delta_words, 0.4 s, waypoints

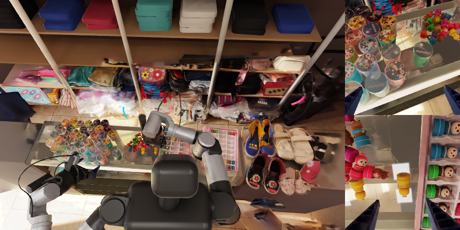R -119 1150 511, -5 99 9, 99 6 -8, 59. L -444 1053 377, 32 59 74, 92 -1 -39, 103. Camera 1221, -1 84 54, 100 1 0

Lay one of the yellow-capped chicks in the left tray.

R left 5 down 52 away 5 tipnear 1 ccw 2 tipright 2 close 29
